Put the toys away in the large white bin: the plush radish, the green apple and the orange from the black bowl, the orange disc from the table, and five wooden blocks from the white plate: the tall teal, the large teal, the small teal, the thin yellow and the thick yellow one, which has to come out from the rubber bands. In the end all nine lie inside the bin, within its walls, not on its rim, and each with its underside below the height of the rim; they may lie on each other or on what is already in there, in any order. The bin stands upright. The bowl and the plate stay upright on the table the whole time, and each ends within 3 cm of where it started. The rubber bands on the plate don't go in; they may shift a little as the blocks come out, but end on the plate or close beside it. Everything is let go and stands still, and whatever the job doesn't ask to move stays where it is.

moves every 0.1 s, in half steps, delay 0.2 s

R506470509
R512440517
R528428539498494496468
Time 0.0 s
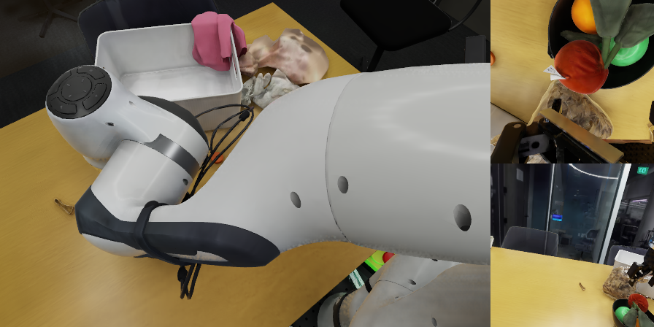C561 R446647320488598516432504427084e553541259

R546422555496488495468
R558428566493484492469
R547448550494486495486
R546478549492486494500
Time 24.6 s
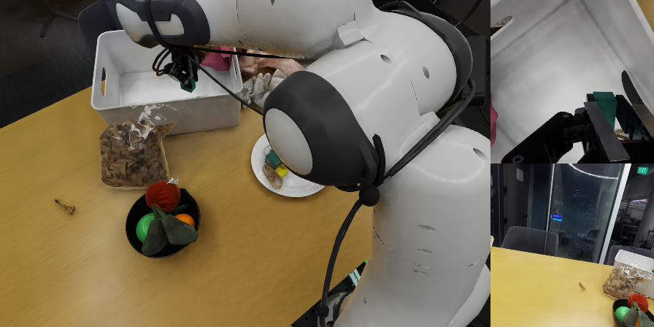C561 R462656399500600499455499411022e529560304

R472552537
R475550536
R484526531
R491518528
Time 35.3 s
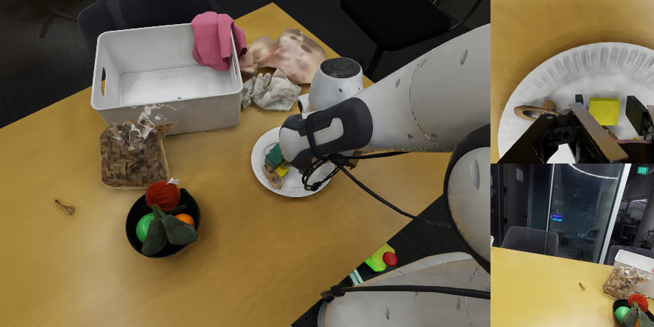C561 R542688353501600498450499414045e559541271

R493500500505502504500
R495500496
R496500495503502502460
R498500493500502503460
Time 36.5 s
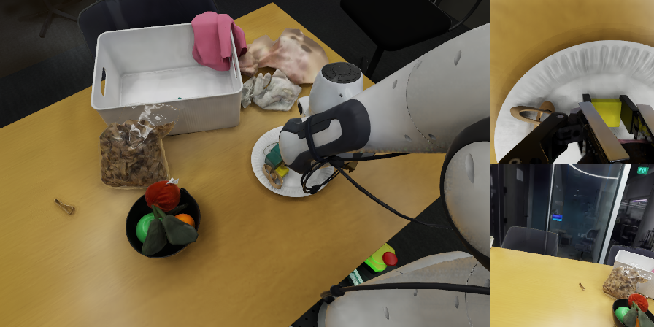C561 R541689353500600500449500414030e559542272

R502472501
R502448501
R500406500
R498370503
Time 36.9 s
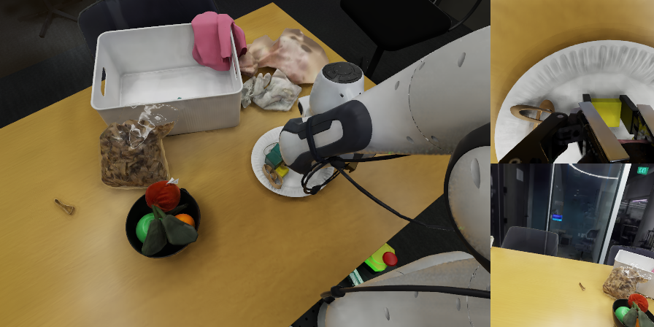C561 R541688353499600500449500414030e559541269

R477360520
R458362533
R439394544504500498490
R427428550
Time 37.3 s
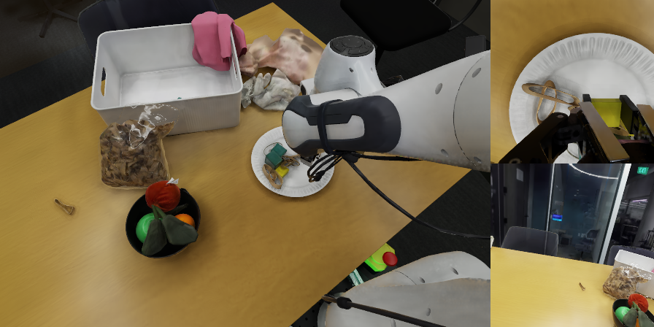C561 R539672353498600500450499414030e564541258

R440464543
R439476544497506498490
R436480552497506498490
R447486548495506496490
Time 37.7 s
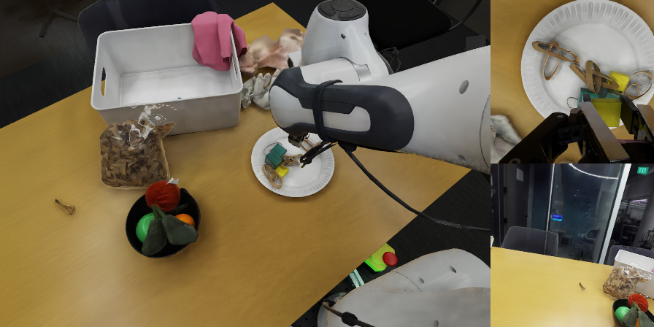C561 R530658357497600504452502413030e565541253

R438482553495506496490
R431480558495506496490
R422476564495506496490
R432482557495506496490
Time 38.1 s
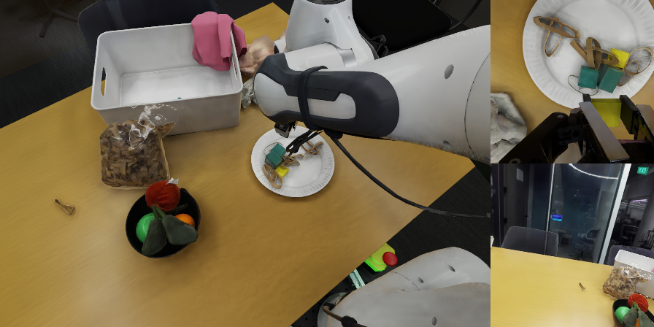C561 R523654362496600505451502413030e563541256

R430482557495506496490
R427482560495506496490
R420478563496506499490
R431484556496506499490
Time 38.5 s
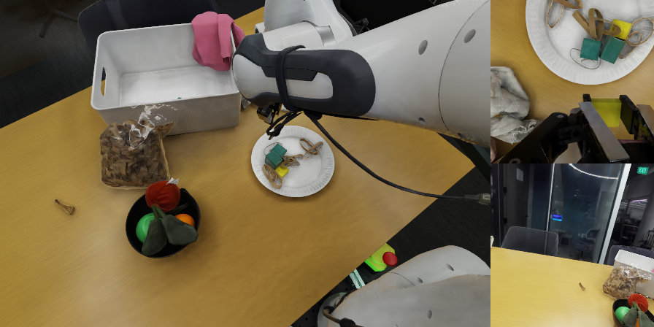C561 R513649367495600506451503413030e560541261

R427490558496506499490
R422494561497506498490
R412494567497506498490
R429500554495506496490
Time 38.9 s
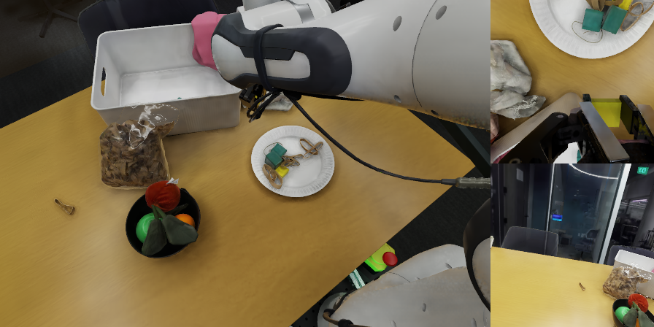C561 R504644373494600508451504413030e557541266

R426508559494506498490
R423514562494506498490
R414516568496506499490
R404518571496506499490
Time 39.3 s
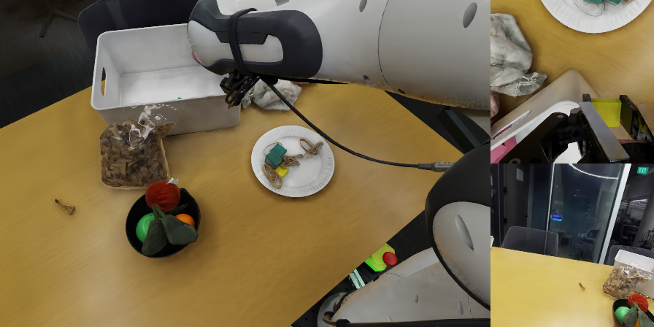C561 R494641379493599509451504413030e553542272

R399520572496506499490
R399520572496506499490
R400530573496506499490
R402538574498506499490
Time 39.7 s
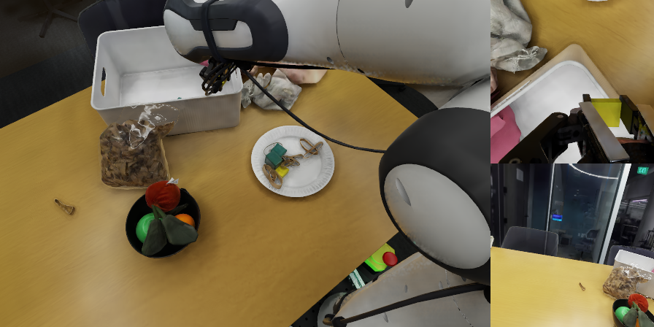C561 R482640386492599510451505413030e547544280

R408546573498506499490
R412560571498506499490
R417574570498506499490
R420582570500506497490
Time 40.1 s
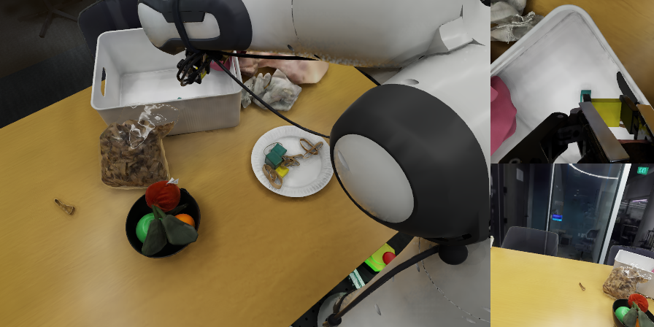C561 R470642393491599510451505413030e540548289

R419588572501506498490
R419590572501506498490
R419590572501506498490
R422590571504506498490
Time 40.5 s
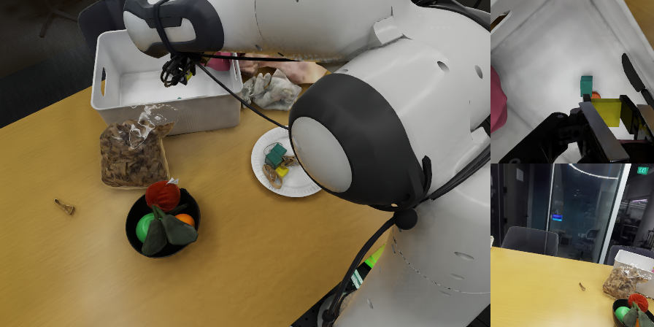C561 R459650398490599510451504413030e533554297

R420590573504506498490
R423592572504504498490
R424594571504504498490
R424596571504506498490
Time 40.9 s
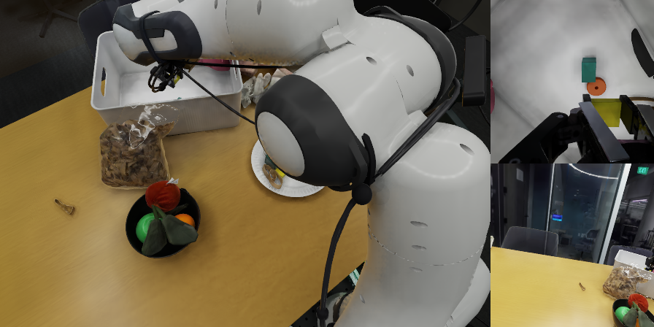C561 R449659404489599510451504413030e526562305

R427596570504506498490
R444580558504506498490
R460582550504506498490
R474580541502506497490
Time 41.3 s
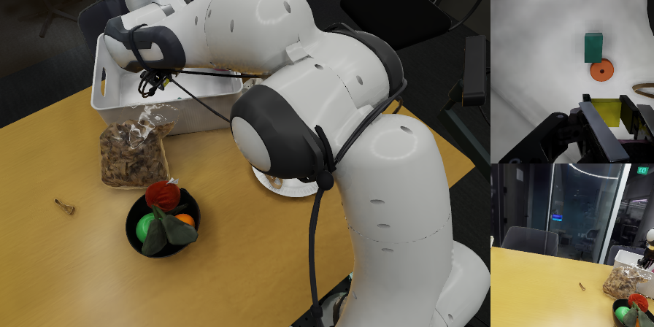C561 R439667410488599511451504413030e520572312

R481578536502506497490
R483574532502506497490
R486570529502506497490
R487560528502506497490
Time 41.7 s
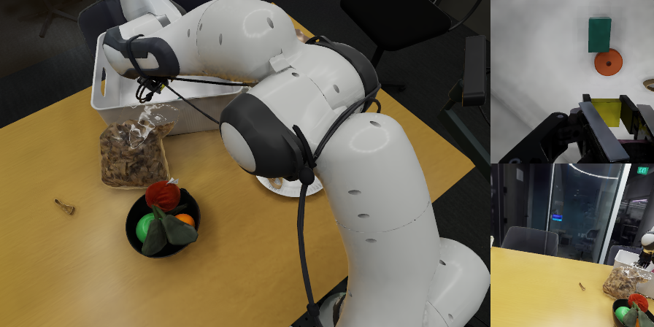C561 R436674413488599512451504413030e516579315

R491556526502506497490
R493554522502506497490
R496556522502506497490
R497558520502506497490
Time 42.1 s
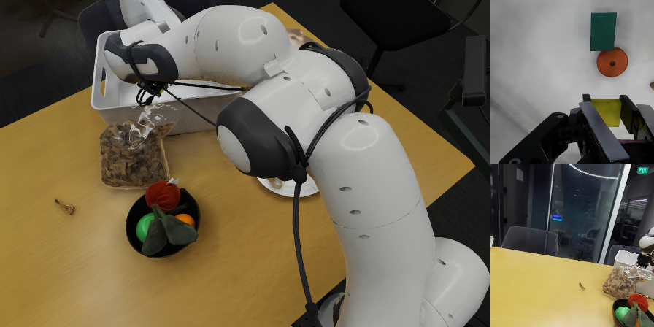C561 R434678414488599511451504413030e515582317

R497558520502504497490
R497554520502504497490
R497548520502504497490
R497542520502506497490
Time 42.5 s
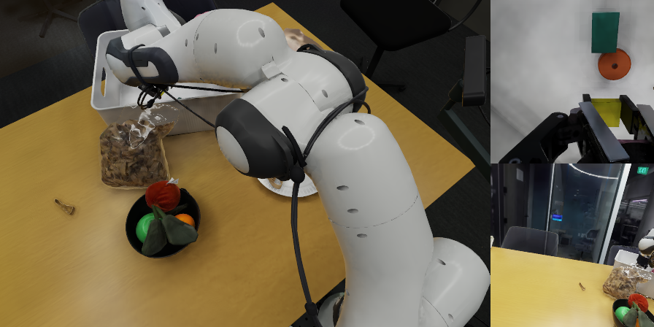C561 R434681414488599511451504413030e515583317

R497538520502506497490
R497538520502506497490
R498538519502504497490
R496538515
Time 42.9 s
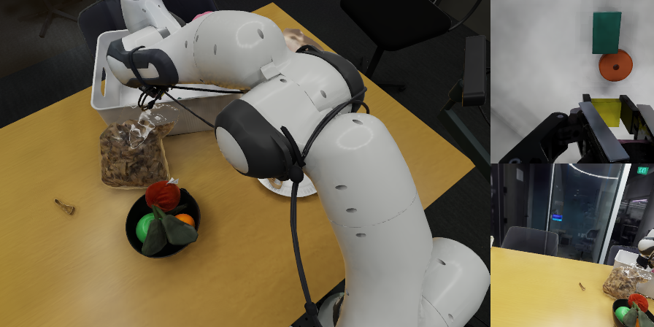C561 R434682414488599512450504413030e514584318

R496532512
R497520508
R499506504
R502494501
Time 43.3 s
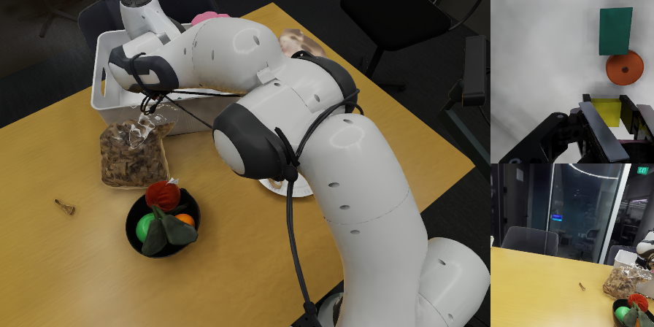C561 R434687416490599513449506414030e513588319

R504490498
R504490495
R505494494
R504496491
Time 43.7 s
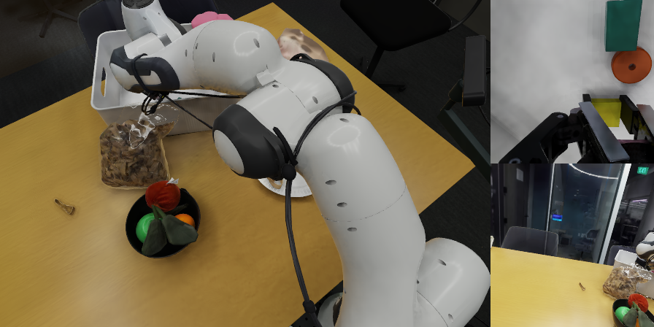C561 R433687417489599513449506414030e513590320

R506496492
R506496492
R506498492
R506500492
R507502490
R506502492
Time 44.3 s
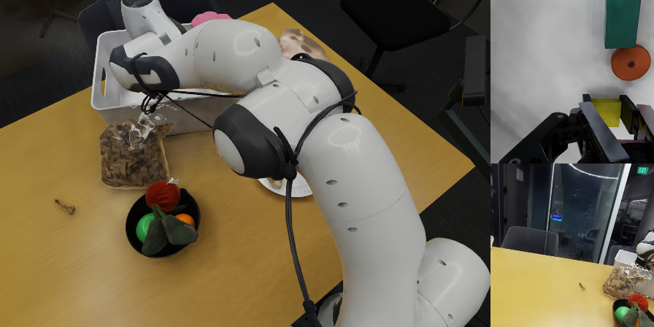C561 R433687417489598513449506414030e513589320

R504500495
hold
hold
hold
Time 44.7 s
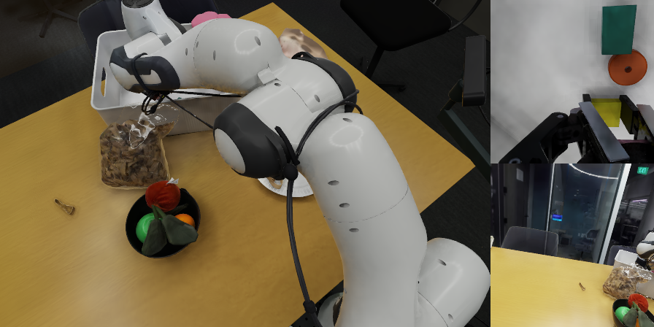C561 R434687416489599513449506414030e514588319

hold
R499502502500500500519
R499500502500500500519
R504470498500500500519
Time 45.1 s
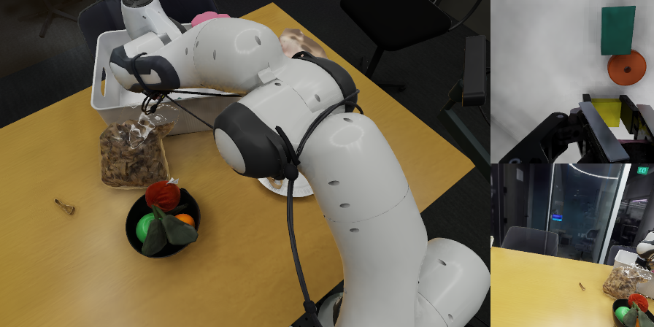C561 R434687416489599513449505414030e514588319

R506440495500500500511
R527408480500502500494
R546386465498504499494
R570384447497506498494
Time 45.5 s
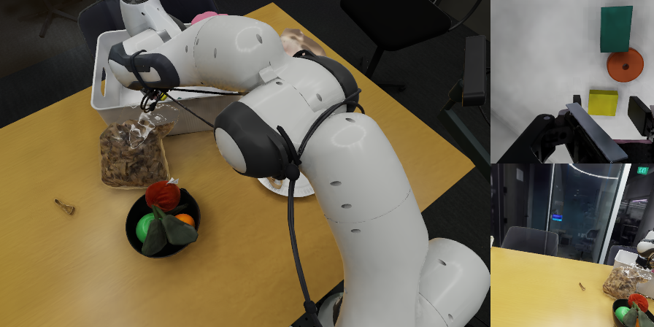C561 R434683416489599513449506414049e515586318

R585390436494508498500
R594400431494510498500
R594408428493512500500
R591412428494514501500
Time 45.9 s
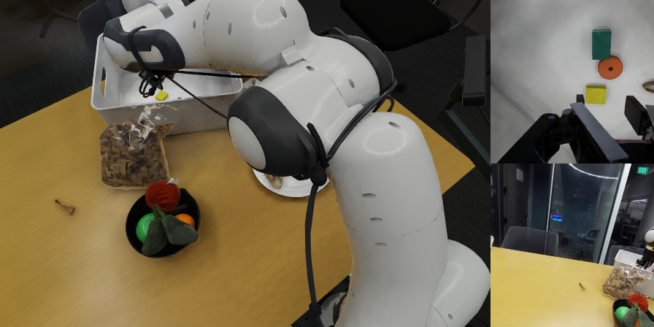C561 R442666411491599512448506415043e520572312

R587412428493516502500
R580426430493516502500
R576438432493514502500
R554460448494512505500
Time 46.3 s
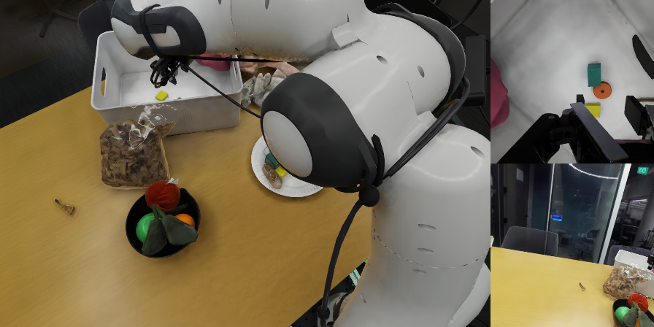C561 R455652402494599511445506417043e529559302

R556482449494514505500
R558496449494514505500
R566504445494516505500
R570502443494516505500
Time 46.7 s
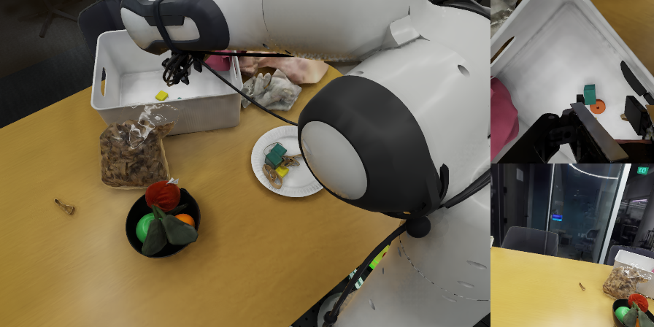C561 R466645394496599509442505419043e537551293

R573498442495516506500
R572496444497516508500
R570498443497516508500
R570502443498516509500
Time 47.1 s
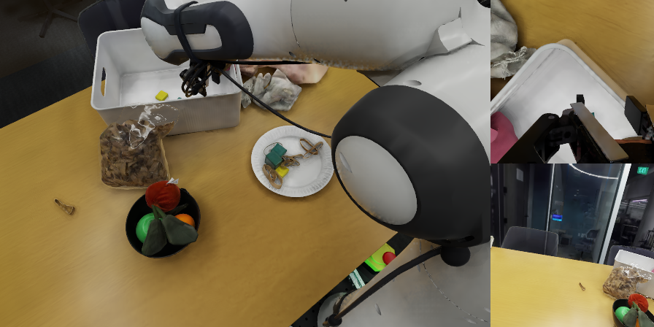C561 R478646386499600505439504421043e542547286

R566504445500516507500
R561520448500516507500
R558534453500516507500
R554544458500516507500
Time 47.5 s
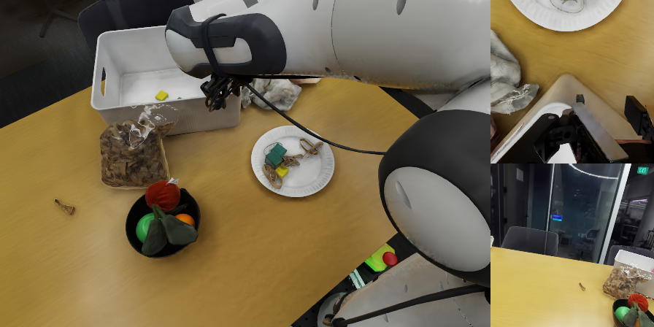C561 R490648377501600503435503424043e548543278

R552552461500516507500
R552554464501514508500
R550552467502514507500
R551550466502514507500
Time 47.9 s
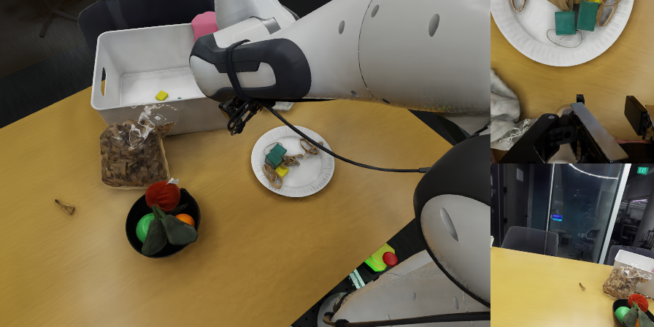C561 R500655369502600501432502427043e552542272

R550546467502514507500
R547540470502514507500
R534526481504512505500
R528520486504510505500
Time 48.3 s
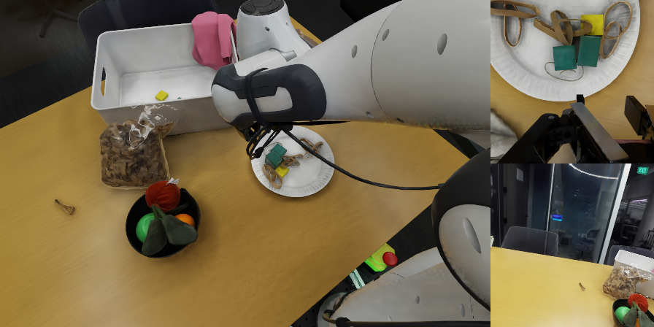C561 R509665362502600499429501430043e554541270

R522514494505508506500
R520512497505508506500
R517508500506508505500
R515506504506506505500
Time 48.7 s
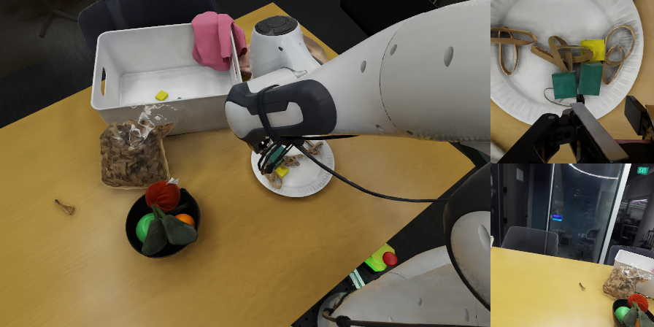C561 R514671357502600498427500431043e556541268

R512502507506506505500
R511500508506506505500
R511498508506506505500
R512498511506506505500
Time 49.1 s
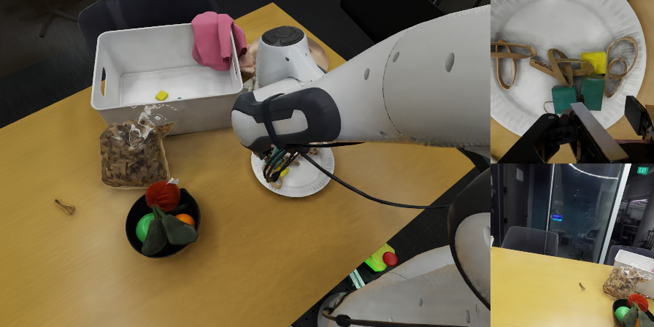C561 R516673355502600497426500432043e556541268

R509496512506504505500
R506494515506504505500
R502490517506504505500
R501488518506504505500
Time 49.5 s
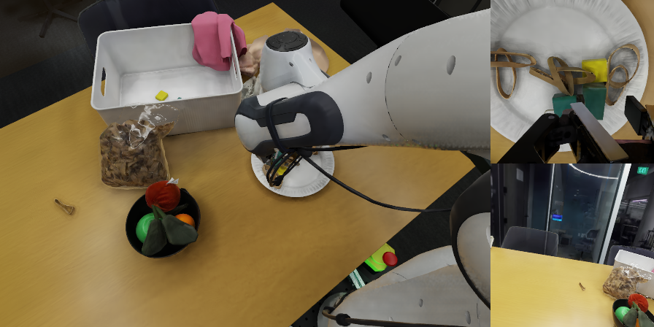C561 R518675353502600497426499433043e557541267

R500488520506504505500
R500488520506504505500
R501488516506502505500
R500492510
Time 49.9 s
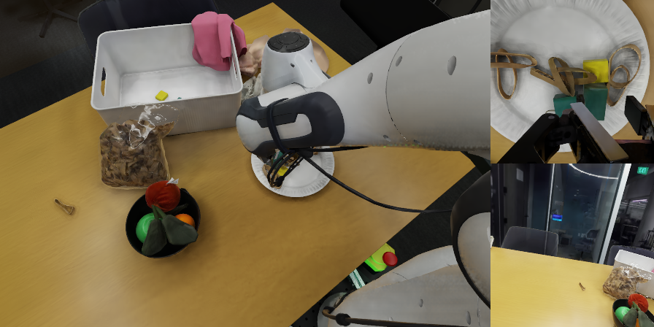C561 R518675354501600498425500434043e557541267

R498496503
hold
hold
hold
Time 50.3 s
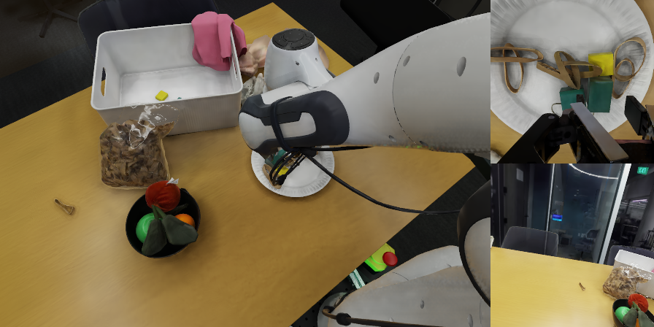C561 R518673356500600500425500434043e558541266

hold
hold
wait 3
R497520500500504500500
R496542502500508500500
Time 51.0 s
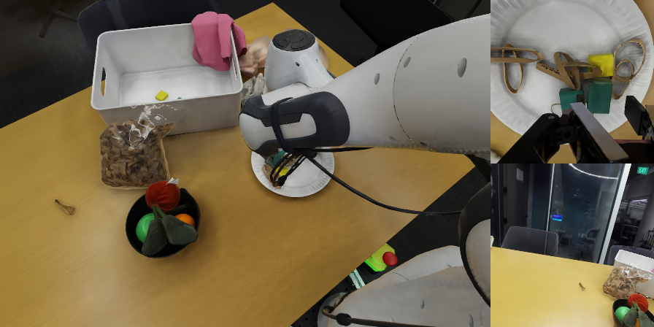C561 R518674356500600500425500434043e558541266

R498554503498508499500
R498560503497508498500
R498548506497508498500
R497534508497508498500
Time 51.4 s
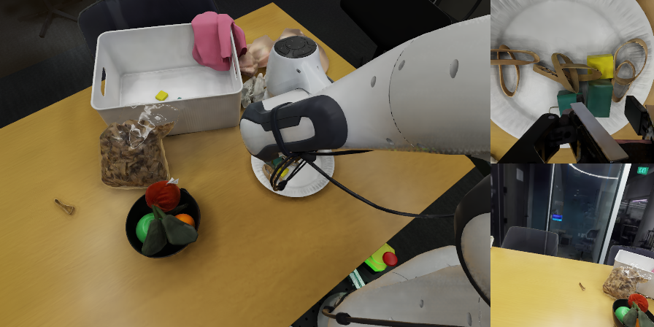C561 R518677355499600501424500435043e557541267

R497520508498506499500
R498512509498506499500
R498508509498506499500
R498508509500506497500
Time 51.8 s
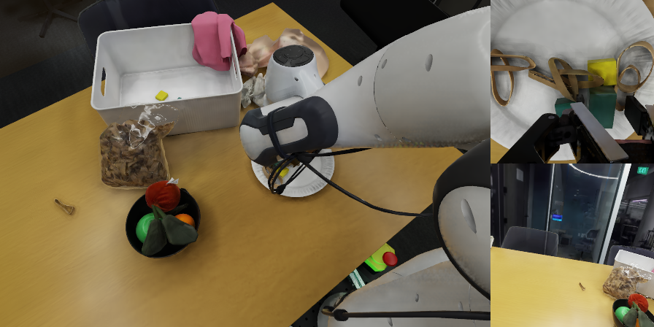C561 R518681355499600500424499435043e555541271

R498508509500506497460
R498508509500504497460
R498506509500502497460
R498504506500500497474
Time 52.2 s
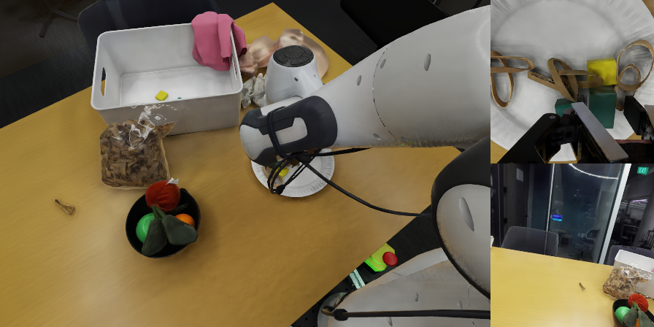C561 R518681355499600500423499437034e555542271

R500504503500500497474
R502504501500498497474
R501504498
R501504498
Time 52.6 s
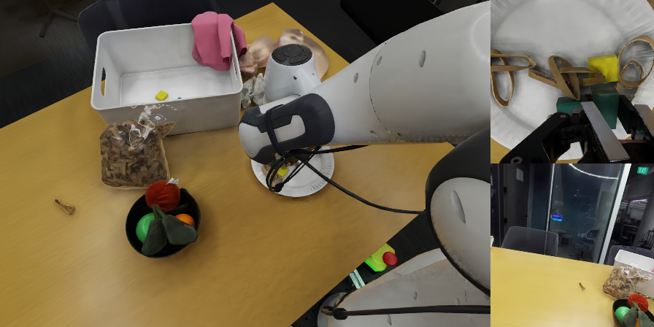C561 R518681356499600500422499438026e555542272

R501504498
R501504498
R501480498
R501454498
R501410498
R500370497
R481350506501494498490
R462346511504490501490
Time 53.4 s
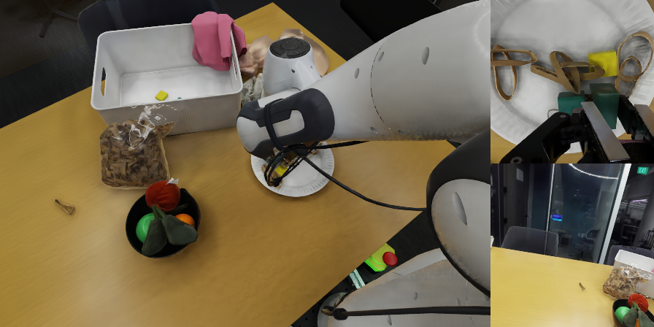C561 R517678358500600499422499437026e555542271

R443368520504484501490
R428396523504478501490
R421418528502474501490
R419430532500470500490
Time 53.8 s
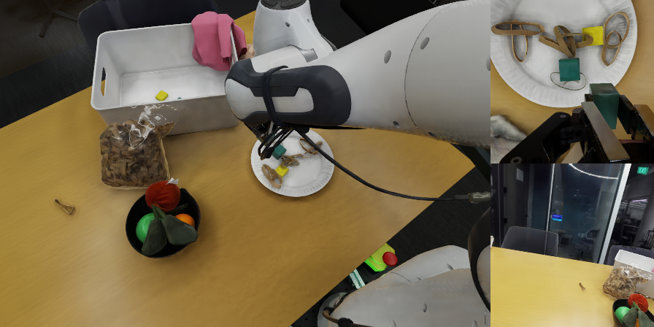C561 R511658362499600501424500435026e558541264

R418436539498468499490
R418438543498468499490
R415438546498468499490
R415436546499468502490
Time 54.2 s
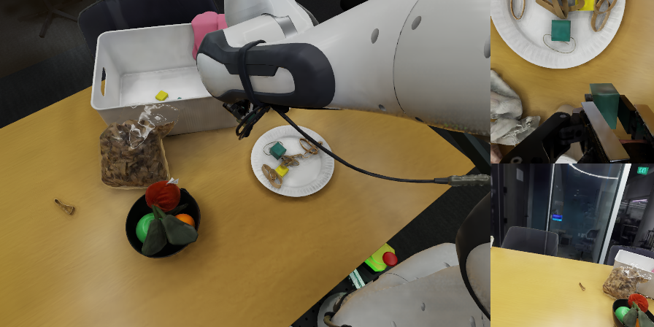C561 R499647367498600504432501427026e556541267

R415446546499468502490
R415456544499468502490
R413466542499468502490
R413476542500468500490
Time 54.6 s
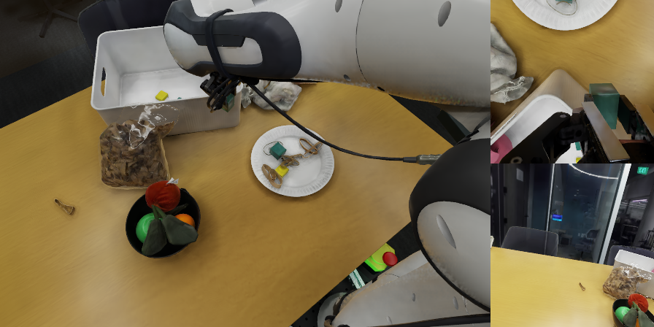C561 R486640375497600505442502419026e550542274

R412480544500468500490
R412482544498468499490
R414482545498468499490
R414482548501466498490
